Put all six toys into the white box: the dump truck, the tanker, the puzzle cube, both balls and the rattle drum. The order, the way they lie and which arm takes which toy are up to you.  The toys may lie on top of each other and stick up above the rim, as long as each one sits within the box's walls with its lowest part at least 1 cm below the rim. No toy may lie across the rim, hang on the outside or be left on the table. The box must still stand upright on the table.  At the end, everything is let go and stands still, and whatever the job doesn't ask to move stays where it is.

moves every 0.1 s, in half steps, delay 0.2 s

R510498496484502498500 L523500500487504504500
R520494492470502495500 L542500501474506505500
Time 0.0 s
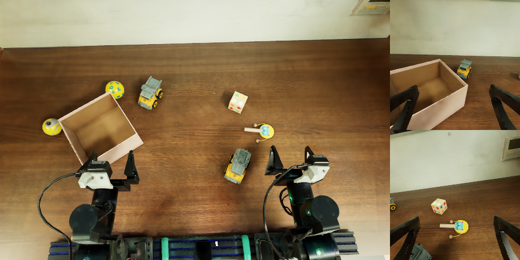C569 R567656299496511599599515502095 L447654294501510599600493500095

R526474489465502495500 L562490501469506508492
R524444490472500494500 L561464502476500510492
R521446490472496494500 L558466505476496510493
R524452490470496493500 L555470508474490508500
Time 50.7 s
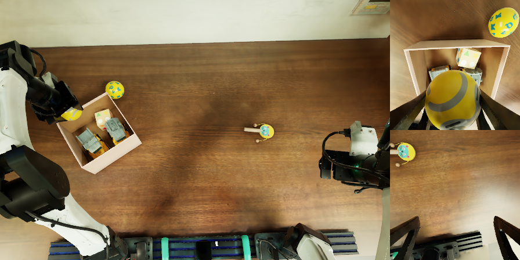C569 R596652285513596527599490488095 L413660325513599510578484560048

hold
hold
hold
hold
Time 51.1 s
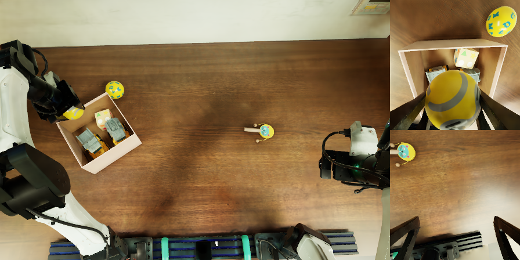C569 R596652285513596527599490488095 L413660325515598510578482560048

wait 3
L490490496498500516490
L482480493495498530490
L473480487494498542490
L466478480494496551490
L462478473495494555490
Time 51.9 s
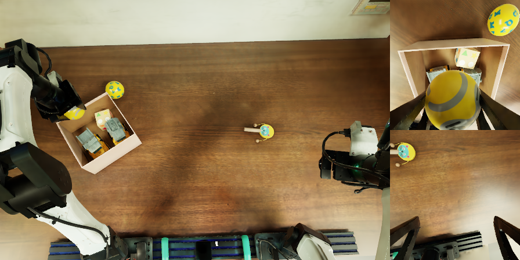C569 R596652285513596527599490488095 L414661325510599507580488558049

L461478468496492557490
L464482468495492558490
L466488471495490558490
L472500477498490544490
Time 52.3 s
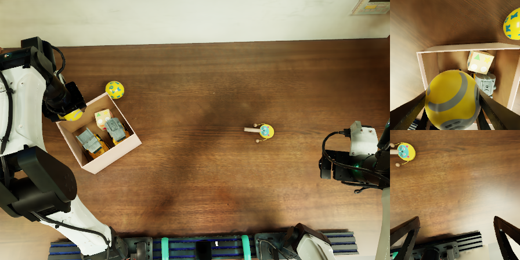C569 R596652285513596527599490488095 L411661324487599503582509557049

L475508480501490530490
L476522481503490520490
L480532483503492514490
L478546488503494511490
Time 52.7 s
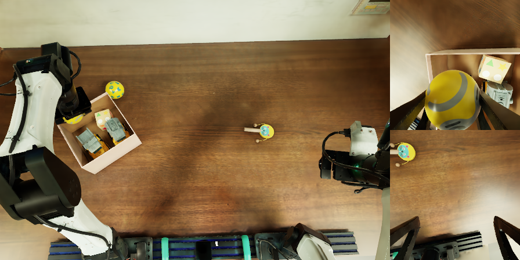C569 R596652285513596527599490488095 L409666323470595501579524557049

L470556495503494509490
L473540493500494508490
L479550484496496507490
L480566480494496506490
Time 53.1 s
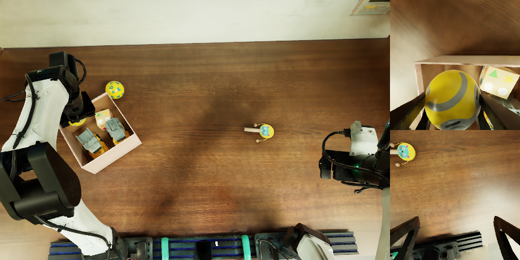C569 R596652285513596527599490488095 L408673325468595504578524558049

L482570476491496506490
L482566476491494506490
L482542479494494506518
L482524479494494506518
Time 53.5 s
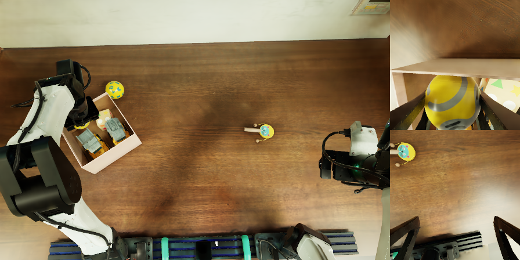C569 R596652285513596527599490488095 L408681325468595505578524558049

L482514479494494506515
L480512480494494506500
L480512480494494506500
L480512480496496507500
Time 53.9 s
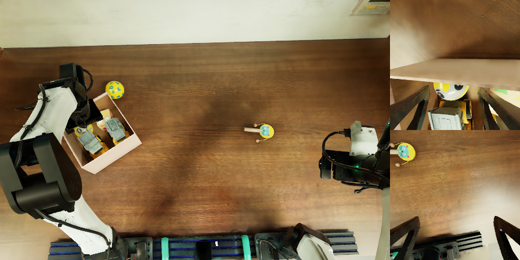C569 R596652285513596527599490488095 L408684325468595504578524558065

L482470487496496504500
L487424498
L493386513501502504500
L494366528511508506500
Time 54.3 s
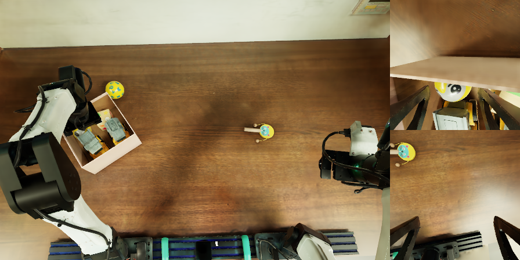C569 R596652285513596527599490488095 L407683322467594499577528558065

L514388540507522504505
L532404556504534504505
L531434551504530504500
L543462556500536503505
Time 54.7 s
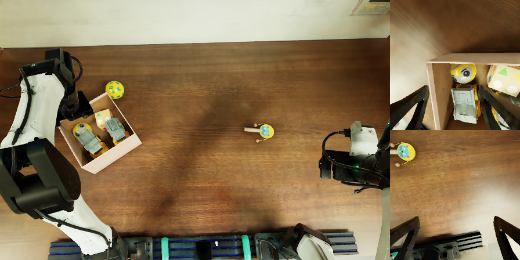C569 R596652285513596527599490488095 L406668324466594498579529554068

L547476557491542503505
L554478570491548503507
L558476577491552503505
L560482576491554503507
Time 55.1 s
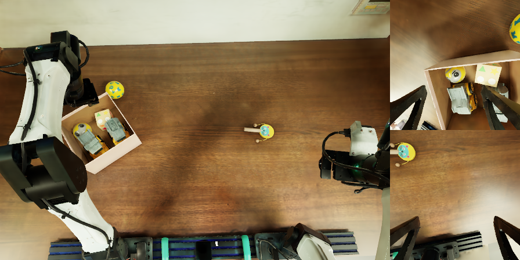C569 R596652285513596527599490488095 L412662332466594502587531538075

L560488576491554503506
L561498571491554506500
L563508567491554506500
L546504544493538504500
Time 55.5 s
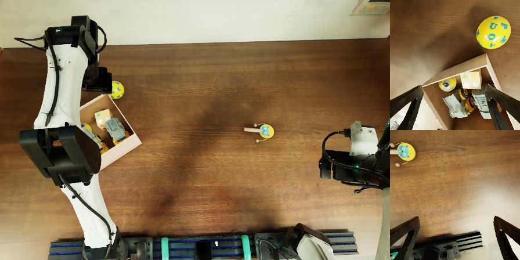C569 R596652285513596527599490488095 L421661344466594506593533513083

L541506539494536503500
L535504539496532504500
L538506539496532504500
L535506530497526503500
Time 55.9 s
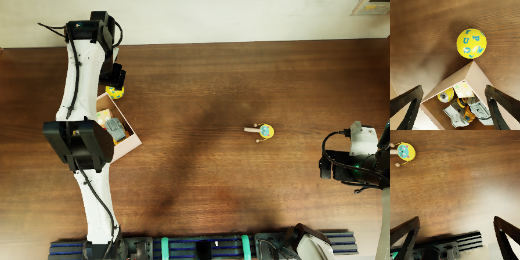C569 R596652285513596527599490488095 L427664352465594508593535492084

L529508524499524501500
L524504521499522501500
L521502519499520501500
L525506517499518501500
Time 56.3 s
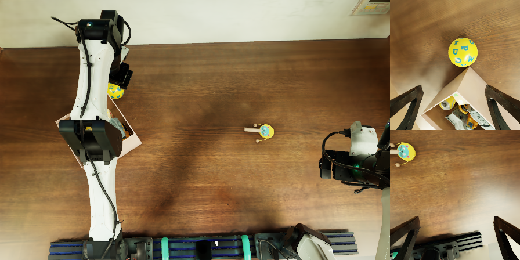C569 R596652285513596527599490488095 L431667357465593510591536479084

L525508514499516501500
L524504513499516501500
L522502514499516501500
L521500513500514500500
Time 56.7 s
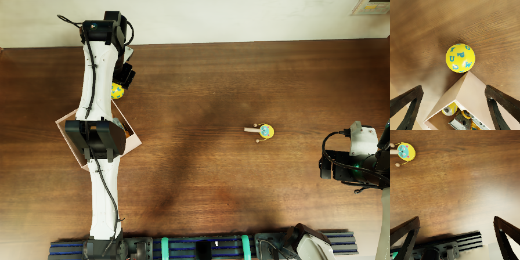C569 R596652285513596527599490488095 L432669358465593510589536472084

L520498512500510500500
L518496510501508499500
L517492509503506500500
L517492509
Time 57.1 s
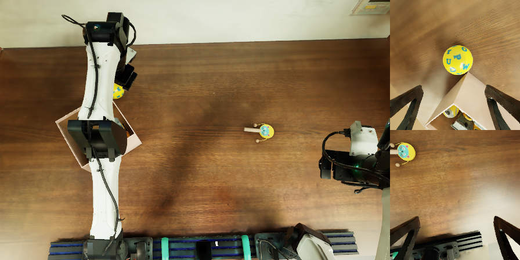C569 R596652285513596527599490488095 L433670359465593510587536467084

L517492509
L517492509
L514494506
L508496503
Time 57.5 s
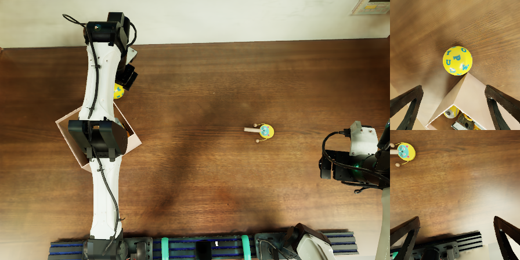C569 R596652285513596527599490488095 L433670359465593511587537467084

hold
hold
hold
L491512503
